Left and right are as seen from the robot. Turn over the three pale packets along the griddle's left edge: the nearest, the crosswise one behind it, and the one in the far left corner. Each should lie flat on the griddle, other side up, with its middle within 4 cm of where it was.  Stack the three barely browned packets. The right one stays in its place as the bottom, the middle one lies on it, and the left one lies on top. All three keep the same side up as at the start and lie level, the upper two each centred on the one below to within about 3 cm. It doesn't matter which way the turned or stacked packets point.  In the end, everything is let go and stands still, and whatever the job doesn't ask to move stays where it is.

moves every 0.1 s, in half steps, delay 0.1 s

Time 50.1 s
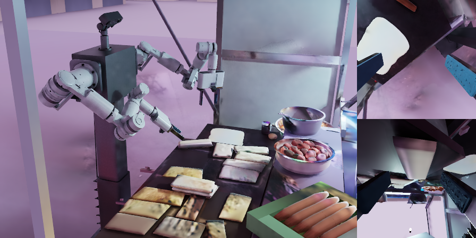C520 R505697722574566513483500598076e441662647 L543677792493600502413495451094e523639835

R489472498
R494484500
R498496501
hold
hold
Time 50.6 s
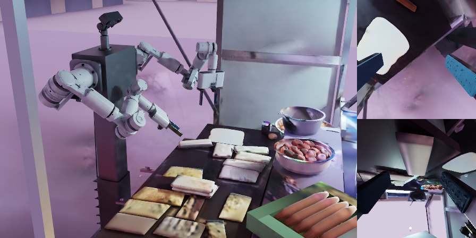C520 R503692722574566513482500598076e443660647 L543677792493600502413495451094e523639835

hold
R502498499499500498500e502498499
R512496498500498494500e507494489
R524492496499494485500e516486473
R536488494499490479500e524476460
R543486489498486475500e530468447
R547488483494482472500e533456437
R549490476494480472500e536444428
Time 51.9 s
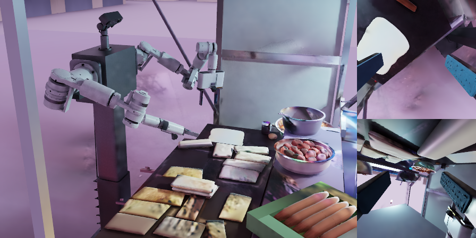C520 R522691709584540536454518587076e455634616 L543677792493600502413495451094e523639835

R526528351480480505500e493370409
R517524322481488511500e479364412
R506516296481496517500e463362420
R492508276481502524500e448362425
R476494266484510527500e434368432
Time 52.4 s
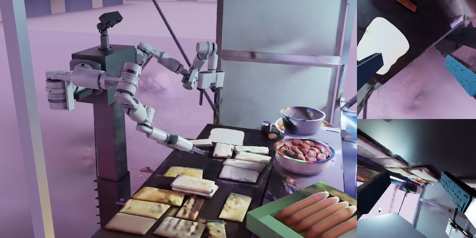C520 R525698665574554539441525577076e450600594 L543677792493600502413495451094e523639835

R458482262489518527500e422376441
R439472269494524530500e415386452
R423462283496528529500e407396459
R411458304499532526500e405410466
R404458330504534524500e408426473
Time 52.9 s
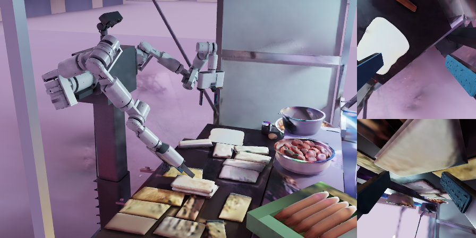C520 R509693606562576521452516586076e430571581 L543677792493600502413495451094e523639835

R400462357506534523500e412438480
R406464385509532518500e421450486
R413472412507526514500e430464487
R428478434508522512500e442474491
R446484456505516509500e458482496
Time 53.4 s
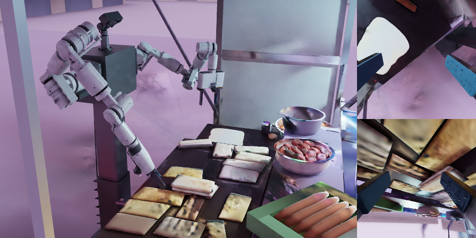C520 R485685575552585511476503597076e410557576 L543677792493600502413495451094e523639835

R470492475504510505500e476490498
R488498491e491496499
R497498497
hold
hold
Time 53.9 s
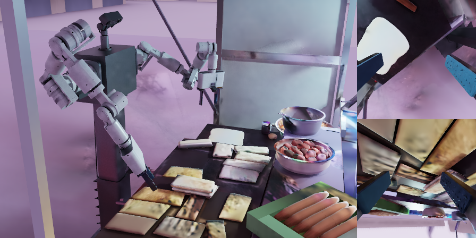C520 R479683570549586510481499598076e405555575 L543677792493600502413495451094e523639835

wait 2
L504504494500498500500e501502497
L513514478499490496500e500506489
L527528456497478492500e501512478
L540542435496470489500e499516466
L552554420497464484500e497522456
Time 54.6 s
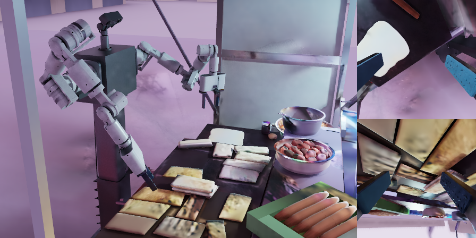C520 R479683570549586510481499598076e405555575 L548681786497600500419498441094e523641831

L563560408495460479500e496524448
L570562399493458473500e493528443
L576560392491460469500e491528438
L579554387490464465500e487528434
L577544381486468460500e483528434
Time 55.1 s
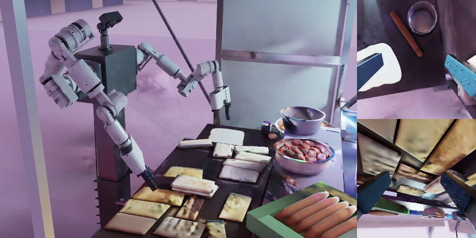C520 R479683570549586510481499598076e405555575 L566696760521598496448508415094e521647817

L568530376481476460500e479526435
L554516372480484461500e478524438
L542502373478490461500e477520440
L528492375479498465500e477518447
L515486386481502471500e479514452
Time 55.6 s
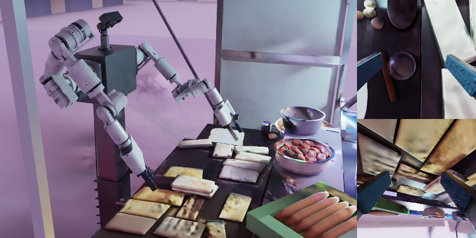C520 R479683570549586510481499598076e405555575 L582701728556582486467506406094e517653801

L505482401483504476500e482510462
L499484426487504481500e486508473
L497490456492504490500e491506486
L498496484e496502495
hold
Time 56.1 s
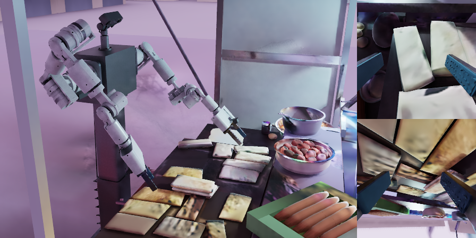C520 R479683570549586510481499598076e405555575 L583698708568569475465500406094e513655793

hold
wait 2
L496510499496500489492
L490522501493498479492
L489526504493500481495e452566515
L491522503493500481500e443570512
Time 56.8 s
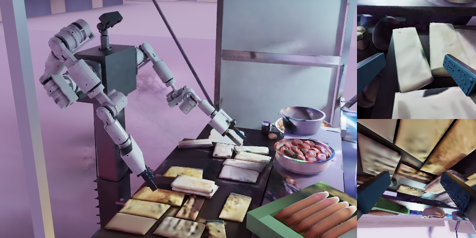C520 R479683570549586510481499598076e405555575 L582700708574562474466500406088e509661795

L486526503493498479500
L488524502493500481500
L494526502497502491500e457540505
L498528501e455534493
L496530499
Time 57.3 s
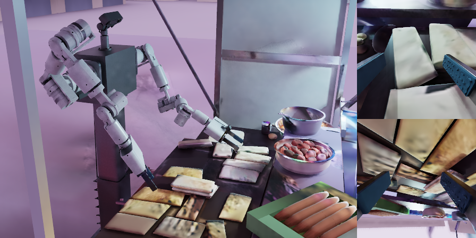C520 R479683570549586510481499598076e405555575 L580706708582550470466500406087e497674798

L498520501
L500512500e475514490
L500510500e470516487
L501510510
L504506524
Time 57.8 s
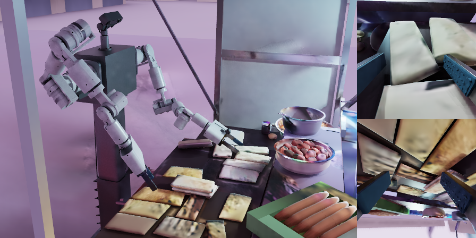C520 R479683570549586510481499598076e405555575 L580709708582549470465500406087e491678797

L506506530
L506506530
L505504520e484512508
L501502508502498499492e484510497
L498502501500498500492
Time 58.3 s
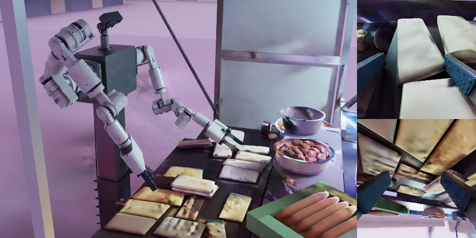C520 R479683570549586510481499598076e405555575 L581710714582549470466500406085e490680801

L500500500500500500483
L500500500500500500483
L500500500500500500483
L500500500500500500483
L500500500500500500483
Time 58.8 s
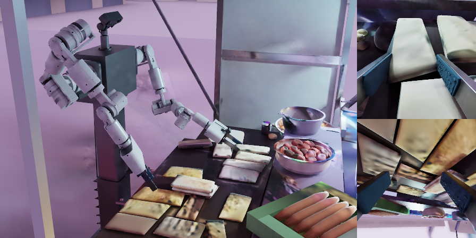C520 R479683570549586510481499598076e405555575 L581710714582549470466499406063e489680801

L500500500500500500483
L500500500500500500492
L500500500500500500492
L502490499500500500492
L503476497
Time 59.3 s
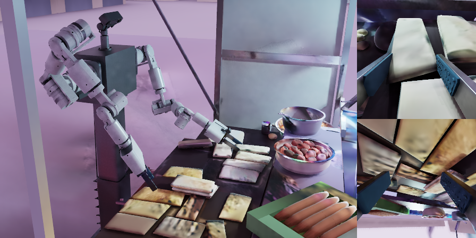C520 R479683570549586510481499598076e405555575 L581710714582549470466500406062e489680800

L504472499
L503470497
L503480497
L505480496499500498490
L507476495499500496490
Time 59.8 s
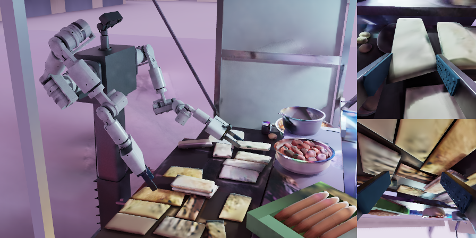C520 R479683570549586510481499598076e405555575 L582705714582550471467500406062e491679800

L510472492498498494490e496498489
L510472492498498494490e495498487
L508470493498498494490
L507478495
L506478494498500494490
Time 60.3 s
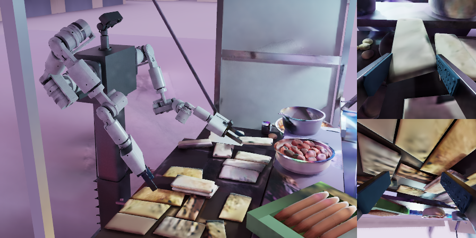C520 R479683570549586510481499598076e405555575 L584699713584546471468500405062e491678797

L508474493497498492490
L511472494498498494490
L508470493498498494490
L508470493498498494490
L506478494
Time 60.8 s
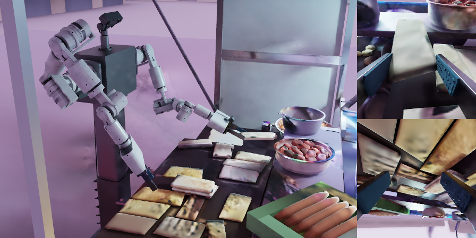C520 R479683570549586510481499598076e405555575 L586692711587541472469501405062e492677795

L509478495499500496490
L509474495498498494490
L508470493497498492490
L508472493498498494490
L508472493498498494490
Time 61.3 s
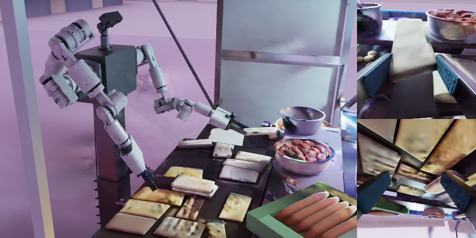C520 R479683570549586510481499598076e405555575 L588686710589537473471500404062e493675793

L506476494
L503488497e510494503
hold
hold
hold
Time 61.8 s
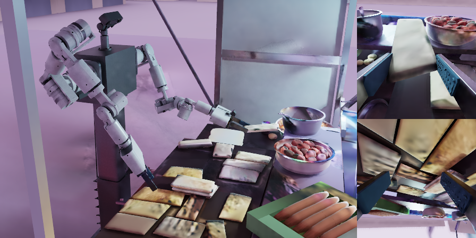C520 R479683570549586510481499598076e405555575 L589682708590535473471500404062e495673792

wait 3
L500500500540516486490
L500500500580532474490
L503498503592534472490
L503498503592534472490e529478511
L503498501592534472490e520482508
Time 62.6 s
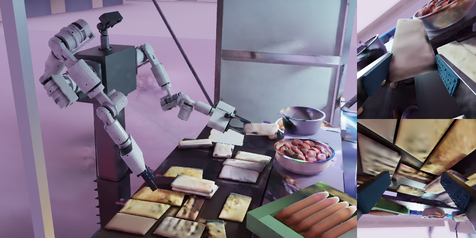C520 R479683570549586510481499598076e405555575 L589682708590534472457556429062e503668796

L500502500592534472490
L500498500592536472490
L503498503592534472490
L503498503590534472490e500500500
L500498500591534474490
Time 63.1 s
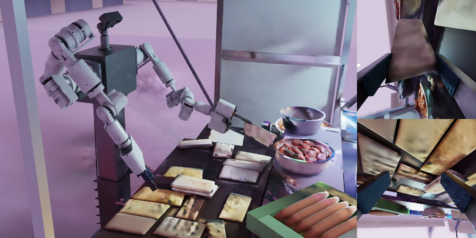C520 R479683570549586510481499598076e405555575 L589682709590534472469594515062e509662799

L500500500590534472490
L500500500590534472490e495506498
L500500500590534472490e492508496
L500502500590534472490
L500500500590534472490
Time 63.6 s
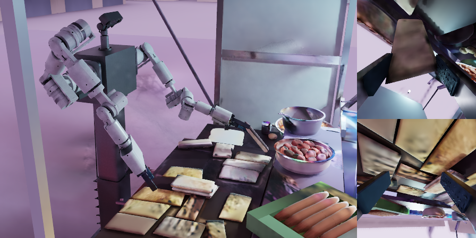C520 R479683570549586510481499598076e405555575 L589682709590535472508548587062e509663798

L500498500590534472490e496504499
L508508499550518484490e485514495
L516520497509504497490
L517522494
L502520499502500506507e475522490
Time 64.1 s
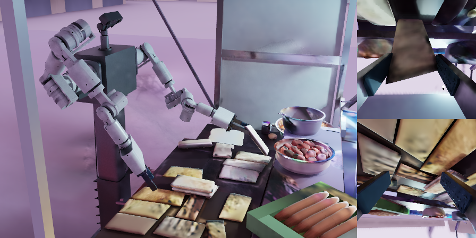C520 R479683570549586510481499598076e405555575 L591684708590534472530499595062e508664798

L485520505501500510500e466532489
L477522506500498511500
L479522507501498510500
L488514502502500506500
L488516502502500506500e466526487
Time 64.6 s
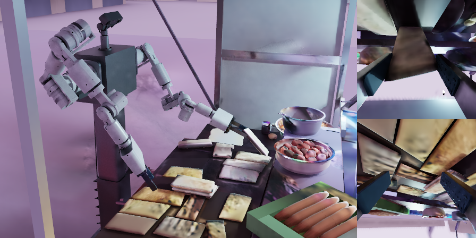C520 R479683570549586510481499598076e405555575 L588688709587540473530500596063e503668796

L485522505503500509500e459532485
L479528505502500512500
L480524505502500512500
L483526506502500512500
L487526505503500509500e482510491
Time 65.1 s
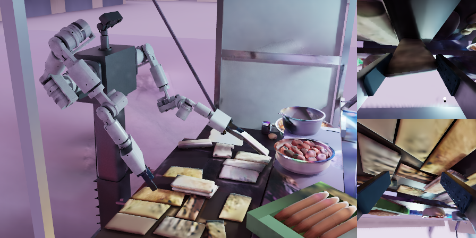C520 R479683570549586510481499598076e405555575 L584694710584548474530500595063e497672794

L487528505503500509500e481510490
L484528503501500510500
L487528505503500509500
L489528504504500511500
L491528503504500511500
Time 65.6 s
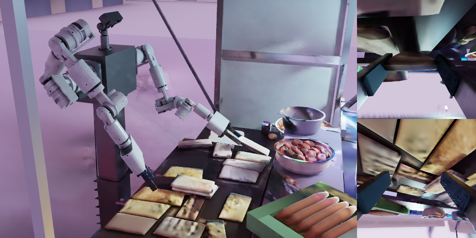C520 R479683570549586510481499598076e405555575 L581701711579556475530500595063e495674793

L491528503503500509500
L492526503503500509500
L492528503502500512500
L494528502501498510500
L494528502503498509500
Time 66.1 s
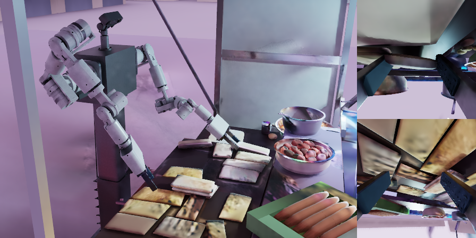C520 R479683570549586510481499598076e405555575 L579708712573564477530500595063e495673792

L496516501502500506515
L499504498501500502515
L500502500500500500508
hold
hold
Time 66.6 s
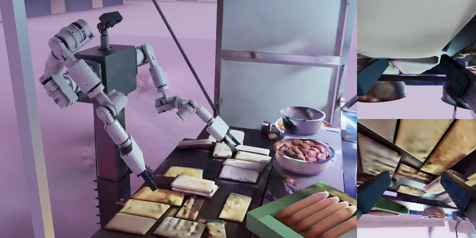C520 R479683570549586510481499598076e405555575 L578711712571567478529500596077e495673791

hold
L500488500
L500476500
L500472500
L500472500e518486502
L500470500e520486502
L496472501
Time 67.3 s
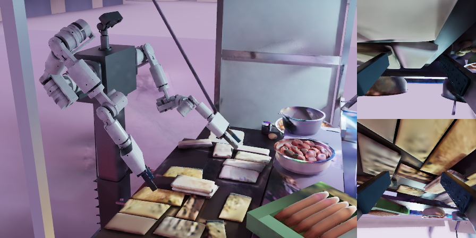C520 R479683570549586510481499598076e405555575 L578705712571567478529500596077e497671790

L491474503
L489474504
L490474501
L494484500
L492484503
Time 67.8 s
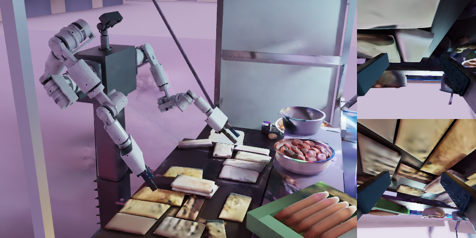C520 R479683570549586510481499598076e405555575 L576698713571567478529500596077e498670790

L491478503
L489474504
L489474504
L494484502
L497494499467470510500
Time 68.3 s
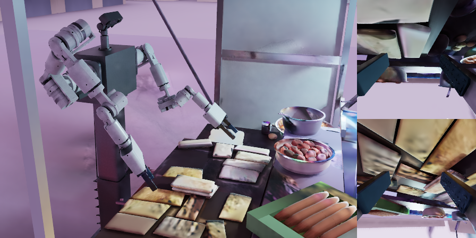C520 R479683570549586510481499598076e405555575 L574693714571567479529500596077e498669789

L500500500433438522500
L497502499424428525500e470514481
L497502499423428523500e481508488
L500500500427432522500
L498502501425430522500
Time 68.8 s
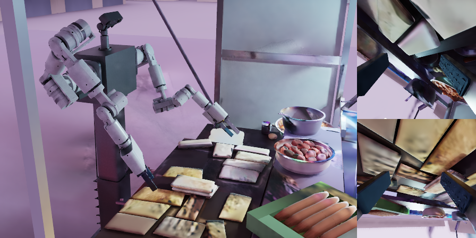C520 R479683570549586510481499598076e405555575 L574692714571567478471557577077e491672784

L497502499423428523500e472506480
L497502499424430525500e486502490
L501500502427430522500
L499500498425430522500
L497502499423430523500e495500498
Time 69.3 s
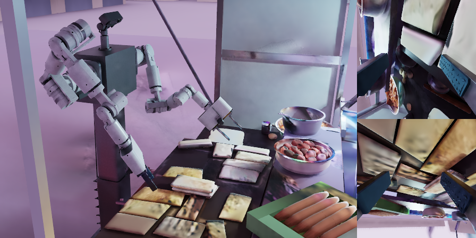C520 R479683570549586510481499598076e405555575 L574691713572566478431571489077e482674778

L500500500425430522500e508500506
L501502502460462514500
L500500500492492503500
hold
hold
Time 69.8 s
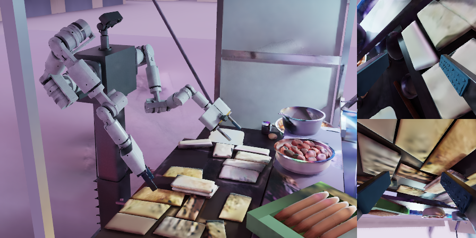C520 R479683570549586510481499598076e405555575 L574692713572566478437548439077e481674777

hold
hold
L501504504503502503500e505498502
L505516513506504511500e518492502
L507526521510508518500e531484504
L507530527513514525500e542474504
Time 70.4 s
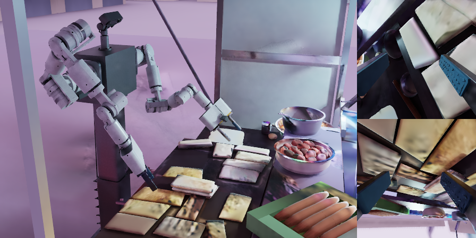C520 R479683570549586510481499598076e405555575 L574694715567571479433546442077e484672777

L502526529513520531500e553464505
L494518525511524536500e560456506
L486502520505528537500e560452506
L476484511500532536500e558448509
L469468503494534532500e554446508
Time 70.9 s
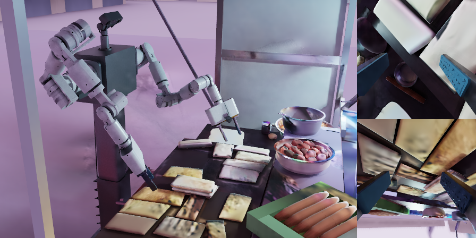C520 R479683570549586510481499598076e405555575 L572699721537589474411527463077e497663779

L467454497490536527500e545450507
L468452494488532521500e538454506
L476456492488524515500e530464506
L485472495493516509500e518478504
L495486498497506503500e506488500
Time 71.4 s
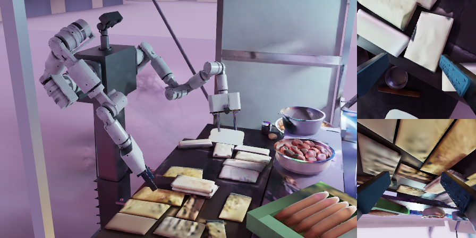C520 R479683570549586510481499598076e405555575 L564689720510591461401506489077e507652781

hold
hold
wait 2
L498506501499502503500e501502502
L490522497494510506500e501506510
L483538493487520511500e504514522
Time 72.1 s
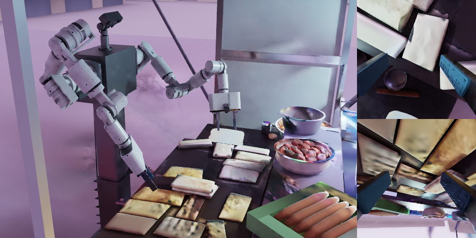C520 R479683570549586510481499598076e405555575 L563689720507591459400504492077e508652782

L478548491478526514500e503520531
L475550490469526513500e501524538
L477544489462524513500e500528542
L484534491457520511500e501524544
L495520493454512508500e499524545
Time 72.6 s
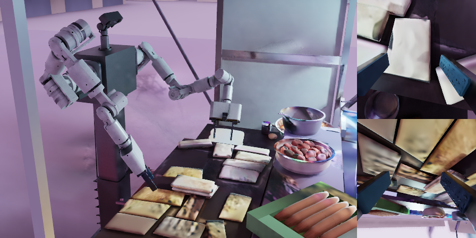C520 R479683570549586510481499598076e405555575 L557700717485577437402495517077e508656790

L505508496455504503500e498522541
L513500500462500501500e496518536
L514498504470498500500e499512528
L512498504483496500500e498508518
L505500502494498500500e498506507
